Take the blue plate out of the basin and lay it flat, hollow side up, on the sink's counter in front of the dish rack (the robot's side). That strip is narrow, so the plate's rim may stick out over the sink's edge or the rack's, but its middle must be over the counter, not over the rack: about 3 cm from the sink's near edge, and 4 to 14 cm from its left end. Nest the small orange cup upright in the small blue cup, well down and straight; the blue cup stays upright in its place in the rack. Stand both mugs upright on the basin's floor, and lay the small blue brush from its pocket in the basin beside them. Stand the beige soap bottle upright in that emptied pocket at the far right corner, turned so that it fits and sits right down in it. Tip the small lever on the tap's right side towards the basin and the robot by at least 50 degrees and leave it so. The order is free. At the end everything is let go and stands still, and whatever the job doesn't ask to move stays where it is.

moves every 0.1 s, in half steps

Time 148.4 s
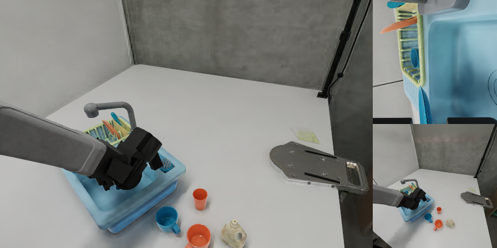C535 R432608357449547572530588463004

R471460534513526495497
R477462538512530493497
R484462537512534493497
R486464537512538493497
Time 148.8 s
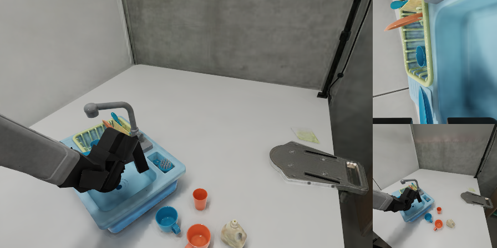C535 R426607358457547577525588460004

R487464539515542494497
R489464543515546494497
R492464543515552494497
R496462546516554496497
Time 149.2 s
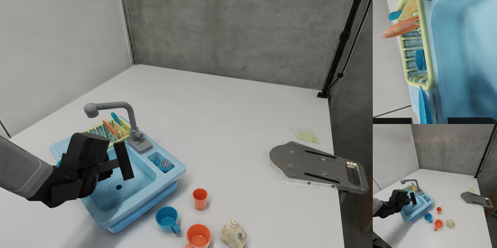C535 R420609361472548583519588456004

R499458544518558495497
R502458545519558497497
R504456541519560497497
R505454538520558498497
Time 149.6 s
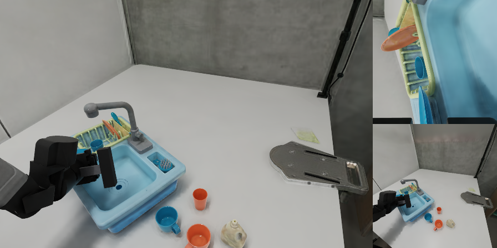C535 R416610365492548588510588453004

R506454536520558498497
R507452533521558500497
R505454529519558501497
R503456526519556501497
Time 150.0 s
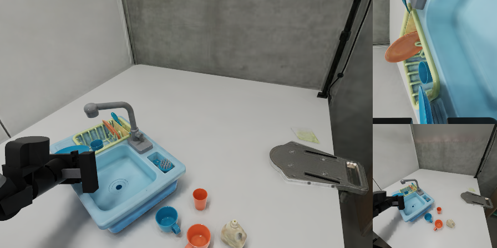C535 R412609369511546588500589454004

R499458523517554502497
R496460521517552502497
R492466518515550503497
R488468516515548503497
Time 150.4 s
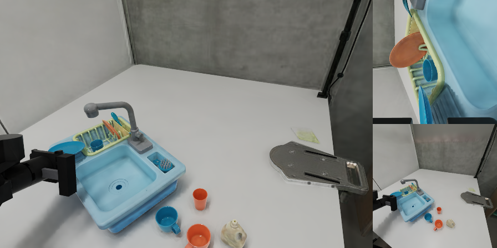C535 R406608372528543586493590457004

R485470518515548503497
R483472519514546504497
R495478516511538503497
R500494509506534503497
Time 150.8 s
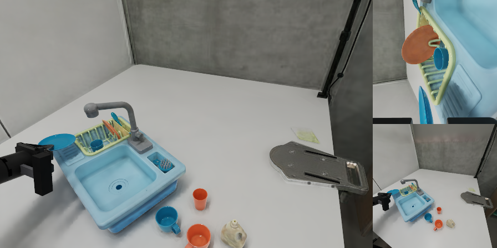C535 R399604376540538584487593465004

R504512503502532503497
R508520498499526503497
R505530497498520501497
R503534494497514502497
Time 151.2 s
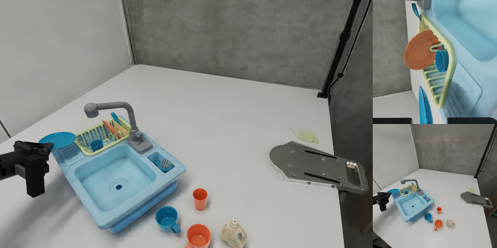C535 R399604377547537580483593467004

R504534495497514502497
R503530496498510501497
R502528499498508501497
R502524499500506500497
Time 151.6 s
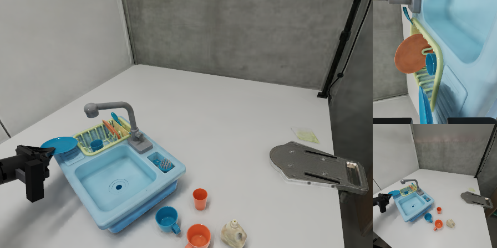C535 R399608376550538578482592466004

R502518499501506502497
R503512501503506501497
R501506502504506503497
R501504502504506503497
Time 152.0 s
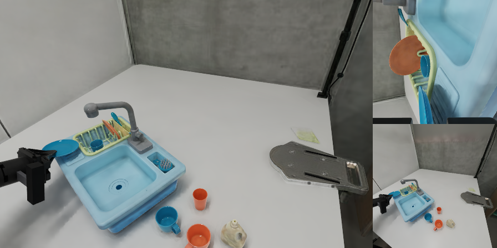C535 R400610376550539577482592465004

R501502502505506502497
R501504502504504500497
R501504502
hold
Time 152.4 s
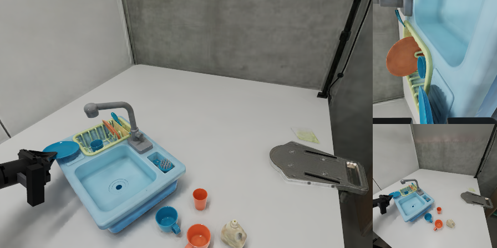C535 R400611376551540576482592465004

R500492504505504502497
R500488504505502502497
R500490504
R499494503
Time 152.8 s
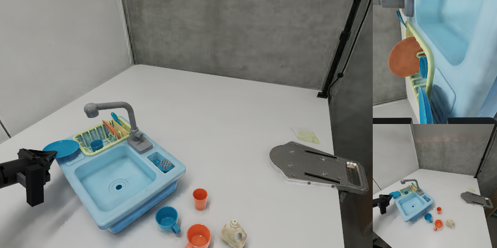C535 R400610376552538577481592467004

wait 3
R503502501
R505506502
R505508502501500502497
R505512502
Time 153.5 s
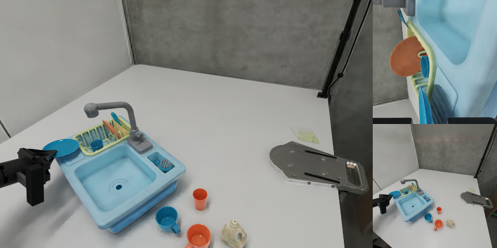C535 R400610377552538577480593468004

R503514501
R503516501500500500497
R503512501
R503510501
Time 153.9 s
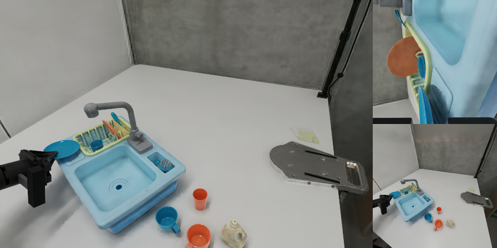C535 R400612377552537577480593468004

R504508500
R504506500
R504508500
R504508500
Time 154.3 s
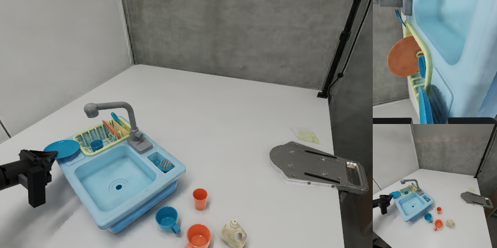C535 R400612377552537577480593469004

R503508498
R503506498
hold
hold
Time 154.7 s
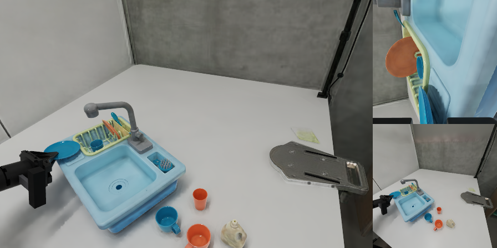C535 R400612377552537577480593468004

hold
hold
R500498500500500500514
R498496501500498500509
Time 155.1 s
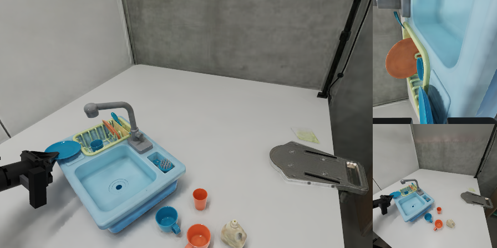C535 R400612377552537577480593469010

R501494502500498500520
R502492503500498500509
R500492504500498500508
R497492504
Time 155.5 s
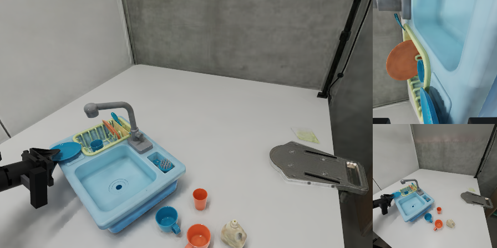C535 R401612377552537577480593469022

R490492499
R484492495
R481494490
R480494484
R478496478
R477496471
R474496466
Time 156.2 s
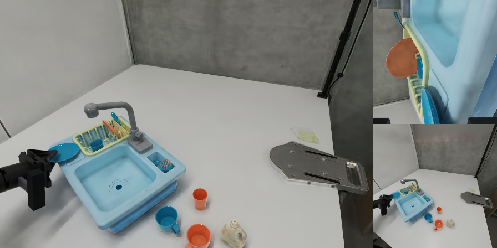C535 R399612375552536577480593470022

R475496463
R474494462
R477492462
R480484468
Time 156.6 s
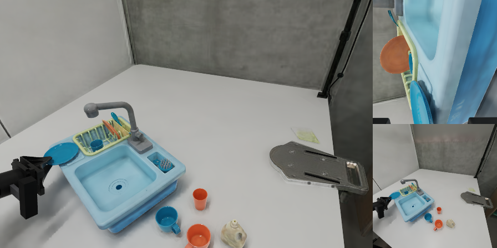C535 R396615371551538577481593467022

R488472479
R490464483
R489464481
R486468478
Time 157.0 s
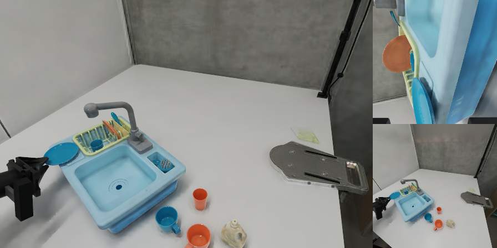C535 R395613369551537577480593468022

R486472478
R489476481
R494478485
R497480486
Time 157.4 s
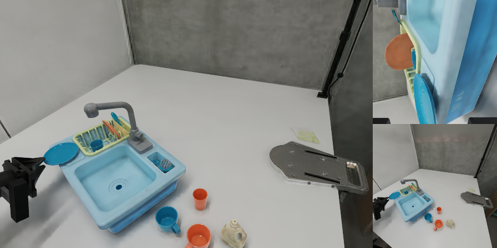C535 R394612368551537578480593469022

R498480488
R496480489
R496480489
R497484490
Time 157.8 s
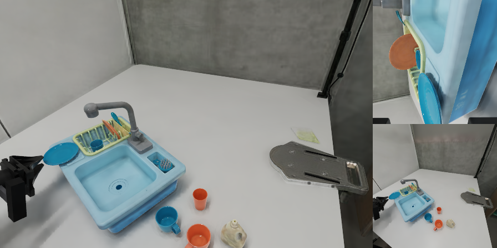C535 R394609368551536578480593470022

R498494492
R500508491
R501512493493500499500
R500510496
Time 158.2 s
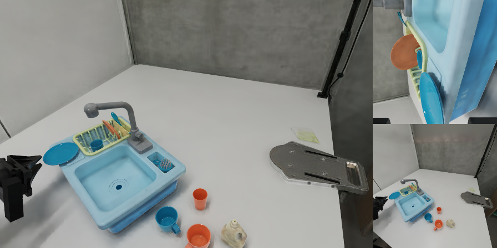C535 R394610367552537577480593468022

hold
hold
R499496503
R499496503
R499496503
R499496503
R499496503
R499496503
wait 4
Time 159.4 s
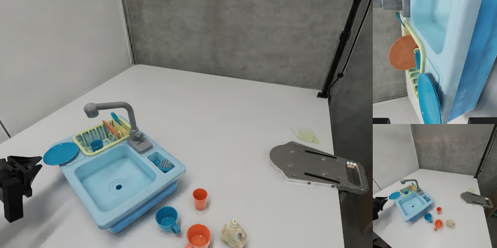C535 R394610367552538577480593468022

R497502499501500502478
R496502497501500502478
R495506496501500502488
R494508497
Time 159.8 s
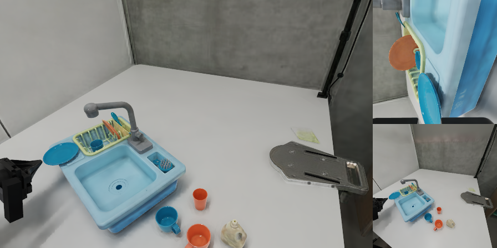C535 R394610367552538577480593468000

R494512497
R495514498
R496518500
R497520502
R495522503
R495524503
R496524505
R496524505
R496524505
